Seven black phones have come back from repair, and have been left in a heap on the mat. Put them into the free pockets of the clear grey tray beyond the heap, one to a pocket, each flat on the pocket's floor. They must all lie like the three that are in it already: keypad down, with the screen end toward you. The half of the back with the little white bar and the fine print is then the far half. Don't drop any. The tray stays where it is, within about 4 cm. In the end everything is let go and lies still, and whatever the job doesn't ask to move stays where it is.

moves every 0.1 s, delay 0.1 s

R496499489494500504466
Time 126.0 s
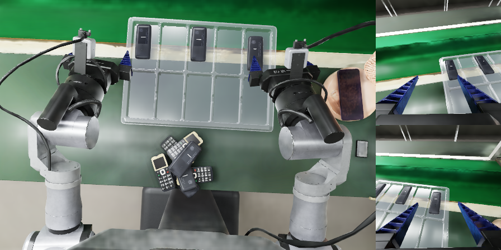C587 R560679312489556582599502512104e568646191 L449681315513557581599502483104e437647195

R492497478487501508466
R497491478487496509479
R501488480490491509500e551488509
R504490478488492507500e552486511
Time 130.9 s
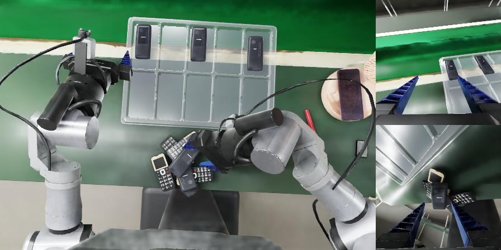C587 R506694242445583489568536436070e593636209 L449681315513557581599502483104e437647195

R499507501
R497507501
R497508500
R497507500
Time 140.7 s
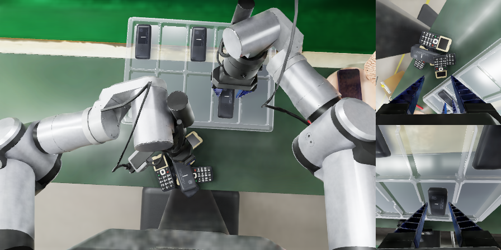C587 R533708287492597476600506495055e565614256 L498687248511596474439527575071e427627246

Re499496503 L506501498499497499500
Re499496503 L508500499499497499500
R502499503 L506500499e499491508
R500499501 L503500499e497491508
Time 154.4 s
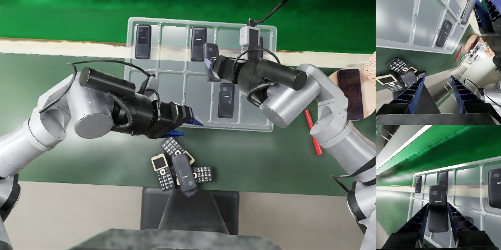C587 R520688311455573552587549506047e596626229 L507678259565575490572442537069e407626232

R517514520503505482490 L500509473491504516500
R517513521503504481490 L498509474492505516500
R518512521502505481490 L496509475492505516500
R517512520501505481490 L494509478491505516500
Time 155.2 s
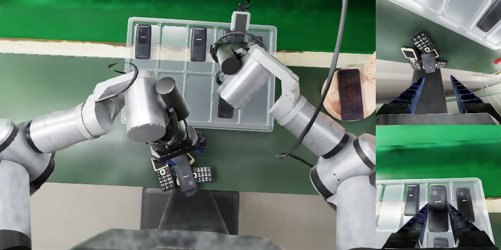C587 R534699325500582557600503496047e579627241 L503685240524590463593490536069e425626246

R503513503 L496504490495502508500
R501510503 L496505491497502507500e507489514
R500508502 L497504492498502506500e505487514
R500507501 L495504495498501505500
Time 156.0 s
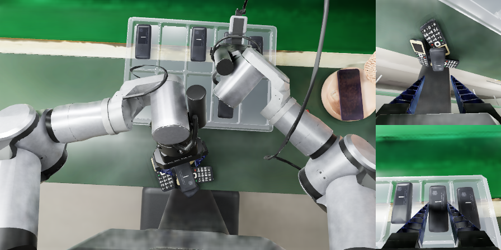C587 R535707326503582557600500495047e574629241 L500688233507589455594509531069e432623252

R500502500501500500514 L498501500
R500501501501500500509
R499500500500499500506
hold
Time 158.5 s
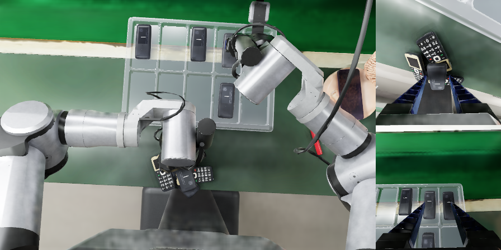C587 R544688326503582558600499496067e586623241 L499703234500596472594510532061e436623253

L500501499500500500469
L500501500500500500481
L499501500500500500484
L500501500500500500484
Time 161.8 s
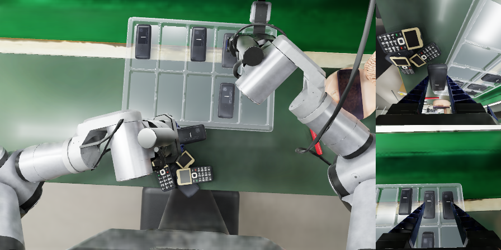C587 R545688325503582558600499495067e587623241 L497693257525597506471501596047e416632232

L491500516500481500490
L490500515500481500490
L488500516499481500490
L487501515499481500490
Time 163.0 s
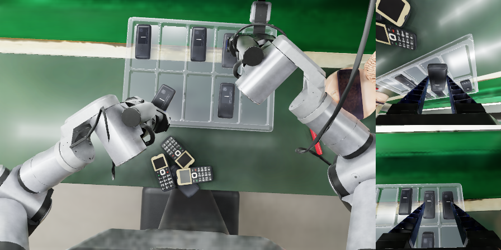C587 R545688325503582558600499495067e587623241 L480695276513597519411503545047e417637224

L487502508499489501490
L490502507500491500490
L488503507499489500490
L487503507499489500490e497497504
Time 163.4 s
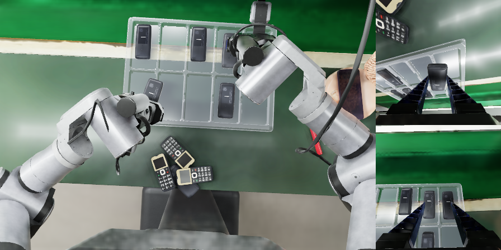C587 R545688325503582558600499495067e587623241 L474696280508598520404502527047e417637223

L491501505499492500490e496496505
L493500506501494501490
L494500505501494501490
L494501504500494500490
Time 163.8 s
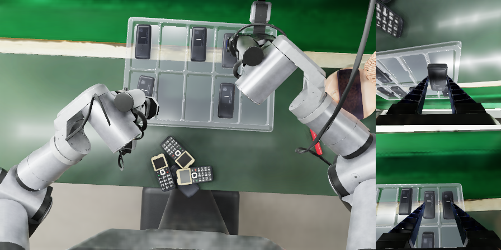C587 R545688325503582558600499495067e587623241 L470697282505598520401502516047e417637224

L494501503500493500490
L494501503500493500490
L495501502500494500490
L496500502500496500490
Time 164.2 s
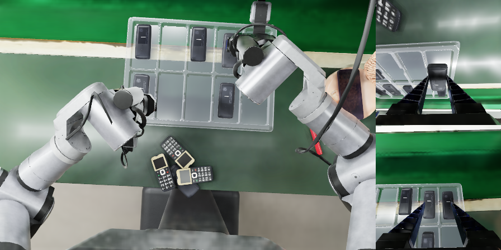C587 R545688325503582558600499495067e587623241 L467698283502598521400501506047e417637223

hold
hold
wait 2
R502501485497506503500 L501511499
R503502470493512506500 L501522498500500498490
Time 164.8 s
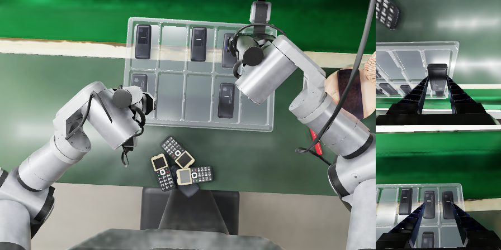C587 R545688324503582557600500494067e587624241 L467698283502598521400501504047e418638223

R502501477495508505500 L500519496
R502500479494508505500 L499512498e506506491
R504501470491512506500 L500511501e508507492
R502501465491513507500 L500511499
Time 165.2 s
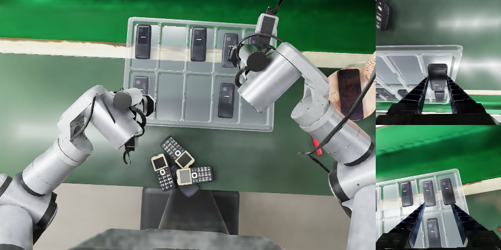C587 R545689313504588548597507478067e588626237 L467705283504598520400503504047e418639220

R500501464491513507500 L499508500
R500500477494508504500 L500504500
R498499478495508504500
R497500470493511505500
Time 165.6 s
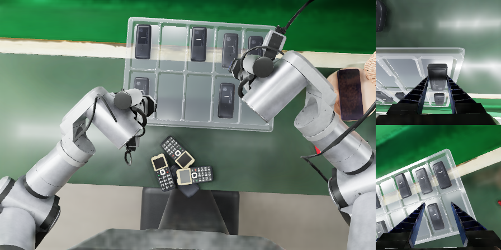C587 R545689301503593537592512462067e589628233 L467707283504598520400503504047e419640218

R497501476494508504500
R496499477494508504500 L501500500500501500514
R495499469493511504500 L501500500500501500509e505503497
R496500474494508503500 L500500500500500500506e505503497
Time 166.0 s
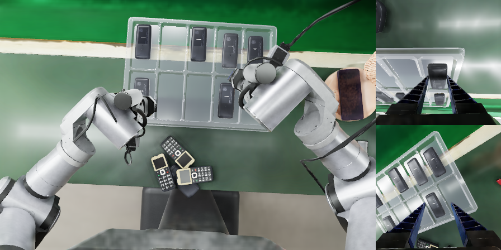C587 R543689290502596528584513448067e589630230 L467707283504598520400503505052e420640218

R494500475494508503500e508497498
R493499470493512504500e510496498
R495499475495508503500
R494501474495508503500
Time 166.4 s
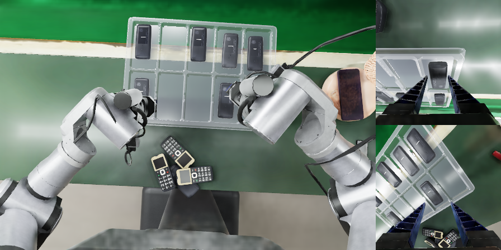C587 R540689278500598519575512435067e591631228 L467707282504598520400503504056e420640217

R493501468494511503500e506500493
R492500473495509503500e509496498
R492501474495508503500
R489501470494511504500
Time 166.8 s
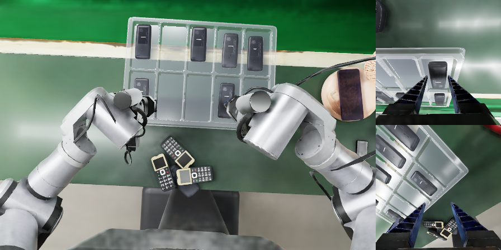C587 R537689266497599511563510423067e593631225 L467707283504598520400503504056e421641217

R491502472495509504500e507499493
R490502474496509504500e510496494
R489503470495511504500
R489503473495508504500
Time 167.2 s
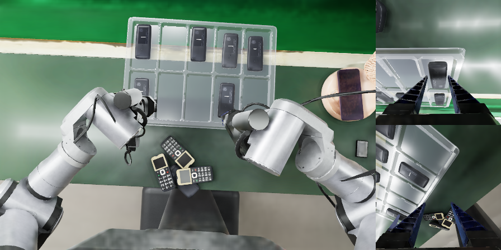C587 R533690255493600505551508414067e594631221 L467707283504598520400503504056e421641217

R489504474495509505500e508499490
R487505471495512506500e511497487
R491504474496508504500
R490504476496508504500
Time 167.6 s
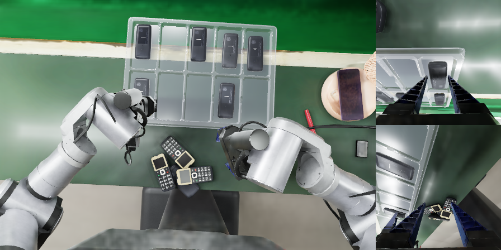C587 R527691244486599499537505407067e597632215 L467707283504598520400503504056e421641217

R489505477496510505500
R489505477496509505500e507499485
R493503486498505503500e508495496
R495502489498503502500
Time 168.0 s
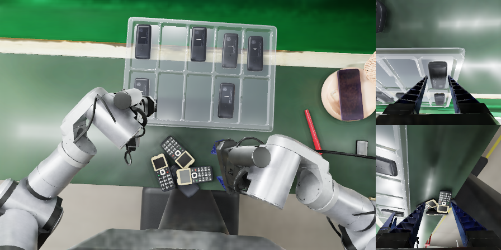C587 R523693236479598497524502403067e598633209 L467707283504598520400503504056e421641217

R494501490498504502500
R494501489498504502500
R495500491498503502500
R496500493498503502500
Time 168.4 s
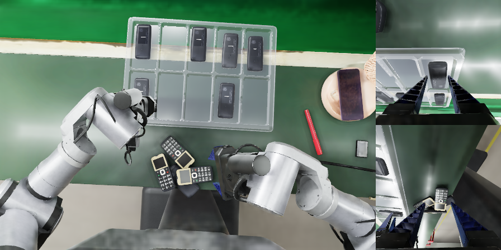C587 R521693232476597495519500402067e598633206 L467707283504598520400503504056e421641217

R496501494499503502500
R496501494499503502500e503498499
R496501493498503501500e503498501
R498500495
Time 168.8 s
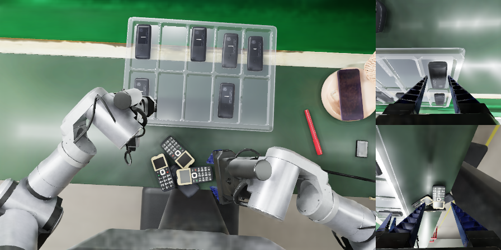C587 R519694229473596494514498401067e599633204 L467707283504598520400503504056e421641217

R498500498
hold
hold
hold
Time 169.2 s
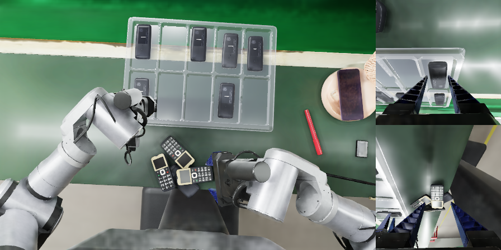C587 R518694228473596493514497401067e599633204 L467707283504598520400503504056e420640218

hold
R496507500498500503493 L500485500
R492515500496501506493 L500470500
R495515500496501505500 L502470504
R497513500496501504500 L502472504501501500512
R496512500496501504500 L501472502501501500512
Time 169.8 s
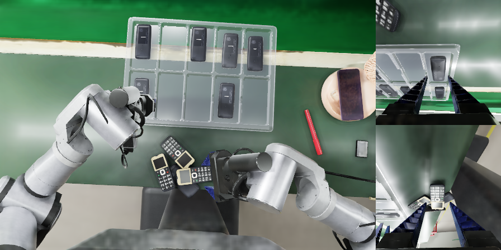C587 R516698228466594489514494401061e599633203 L467698282503598519400503505058e420640219

R497511500497501503500 L501473504502500500508
R496509500498501503500 L500479503
R497506500498501502500 L501485503
R498507499 L501492502
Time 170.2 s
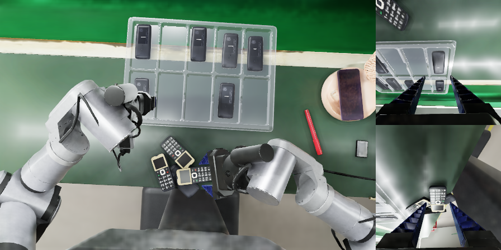C587 R514702228462592486514491401061e599633202 L467690282503598520400502505067e420639222

R498509499 L500497501
R498509498 Le493495505
R499508498 Le493494506
R499508499 L501498502
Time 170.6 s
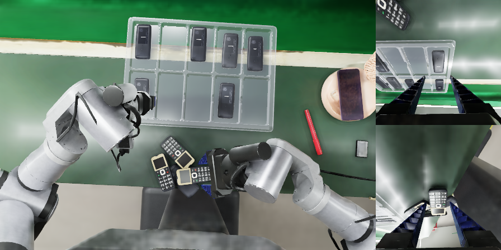C587 R513705228462591486513490401061e598634202 L467689282503598520400502504067e419638223

R499508498 L502499502
R499507498 L501499501
R499505498
R499503499500500500469
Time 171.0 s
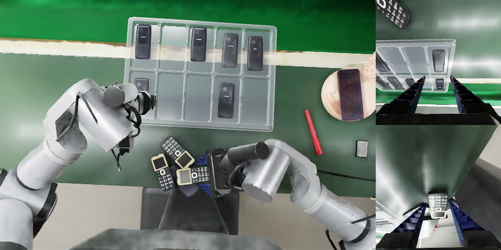C587 R513708228462591486513490401061e597635202 L467688282503598520400502505067e418637224

R499501499500500500469
R500501499500500500481
R500500500500500501484
R500500500500500501484
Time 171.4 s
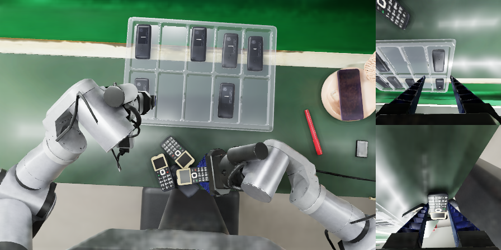C587 R513708228462591486513490401047e597635201 L467688282503598520400502505067e418637224

R500500499500500500484
hold
hold
hold
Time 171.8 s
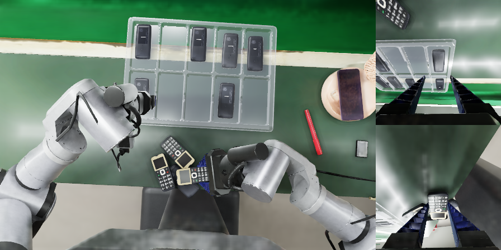C587 R513708228461591486513491401047e597635201 L467688282503598520400502505067e418637224

hold
R502486502 L499498511504506500500
R504471504 L497496521508512500500
R502474508 L495497517506509500500
R499477513505498505490 L495498516505510499500
R498475516508496509490 L496498521506515498500
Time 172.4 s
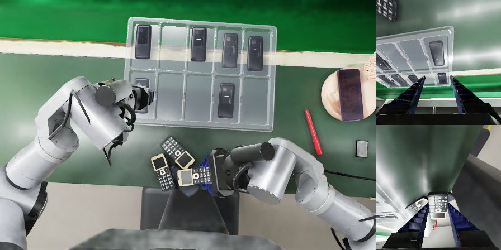C587 R514700228461591486515491401047e599633203 L467687289508596528402503519067e414635224

R496476525511495512490 L494497524507516497500e480486501
R495480529511494513490 L495497524507516497500e483487500
R496485534511495512490 L496497523508515498500
R496488538512496511490e502497502 L497496523508514497500
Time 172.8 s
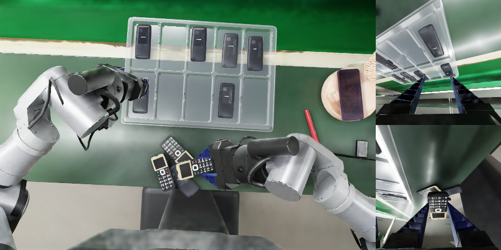C587 R512691237447585495523509403047e605629203 L467685299520592535410504543067e407630225

R497493526508498507490e499501500 L497499513505509498500
R496492525508498508490 L497499514506509499500
R493489530511495511490 L501497517508514498500
R495488538514496511490 L500496521509515498500
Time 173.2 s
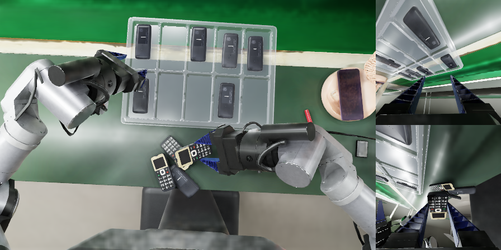C587 R510687248436577502527526407047e605628204 L468683305531587539419502559067e404627225

R495488537514496511490 L501495521510514497500
R494488534514496511490 L504495519511514497500e499498500
R494488534514497510490 L504495518511514498500
R494487532515497510490 L507494515512514498500
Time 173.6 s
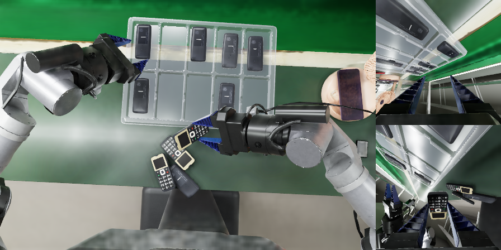C587 R508683262425565512529548417047e604628206 L470681313544579543435495576067e402625226

R494486531515497510490 L507494514512513499500
R495487530515497510490 L508495510512513500500
R495487529515497510490 L510494509513513500500
R496488528515498510490 L511494506513513500500
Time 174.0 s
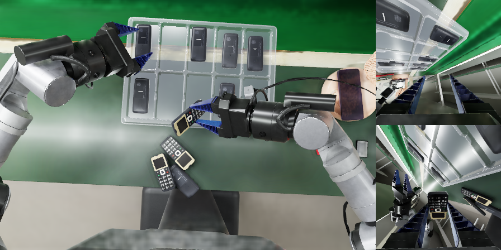C587 R505678273416550520525569433047e601631207 L475677318555569547452481585067e402624227

R497487526514498510490 L512494504513512500500
R499487525514498510490 L513493501514512500500
R499487525515498510490 L514494498514512500500
R500488524514498511490 L513496495514512500500
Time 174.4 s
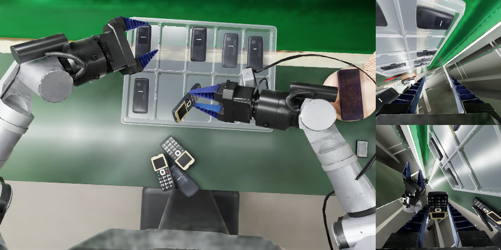C587 R504673282409532525517586451047e594636209 L481673319565559549468462587067e403625227

R501488523513498512490 L512496494514511500500
R504488521513499512490 L511495492514511500500
R505488520514499511490 L511495490514511500500
R506488517514498511490 L511496488514511500500
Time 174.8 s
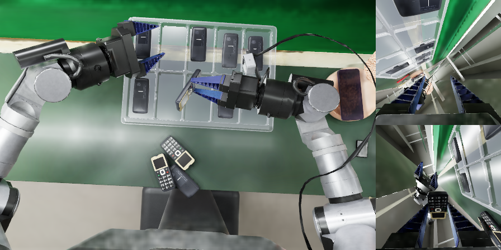C587 R505668289404512526504596472047e586639215 L486670316574548548484443581067e405628224

R507487514513497511490 L510496487514511499500
R506492509507498506490 L509496485514510498500
R503497506 L508497484514510498500
R500498502 L507497482514510498500
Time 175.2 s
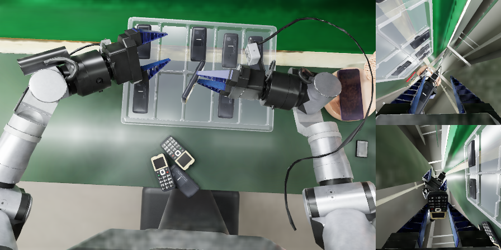C587 R507665293403498523495599486047e581638223 L491667311582536544495427568067e409633220

R500498502 L505497483514510498500
R500498502 L504498481514510498500
R500498502 L504497481514510498500
R500498501 L503498479515510497500
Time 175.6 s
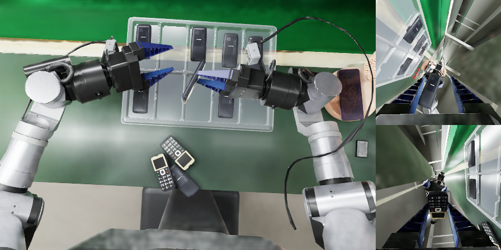C587 R507665293403498523495599486047e580638223 L494665303590524537502413550067e413637217

L502498479515510497500
L500499480514509497500
L499498483512507498500
L499500487509505499500
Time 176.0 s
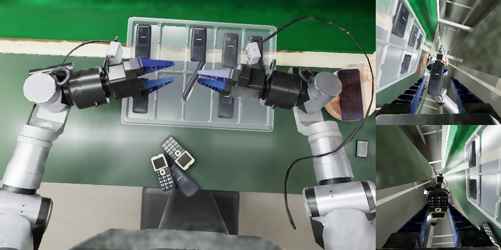C587 R507664293403498523495599486047e580638223 L495663295595512528504404529067e416639216

L499500489506505499500
L499499490504505500500
L499498492504504500500
L499498493505504500500
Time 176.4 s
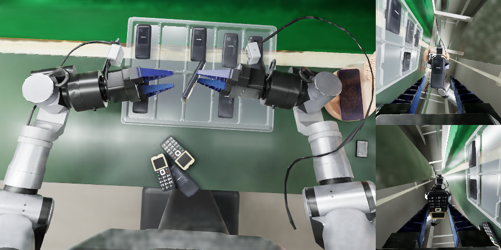C587 R507664293403498523495599486047e580638223 L495663290597509522505402520067e416639216

L499499493504504501500
L499498494503504501500
L499499494503503501500
L499500497
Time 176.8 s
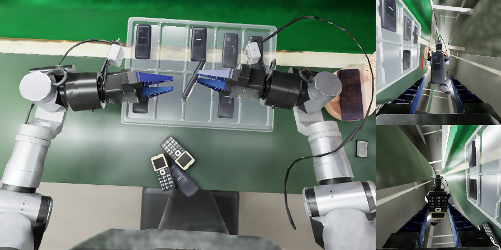C587 R507664293403498523495599486047e580638223 L495662287598509517507401515067e416639217

L499500498
L499501498
L499501498
L499502499
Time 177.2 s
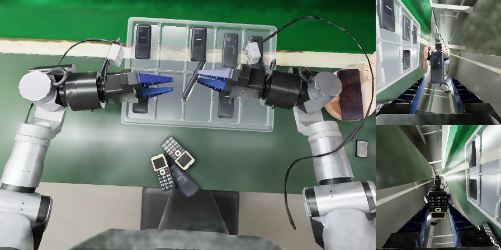C587 R507664293403498523495599486047e580638223 L495662287598509516507401514067e416638217

hold
hold
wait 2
L510501501
L518501503500500499500
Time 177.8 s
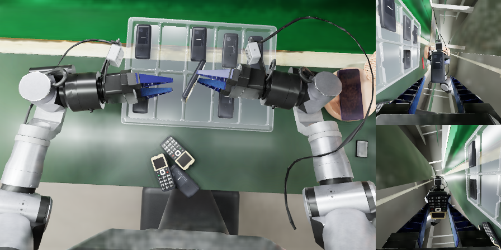C587 R507664293403498523495599486047e580638223 L495663287598509516507401514067e416639217

L521500503
L512500503
L510500502
L511500503
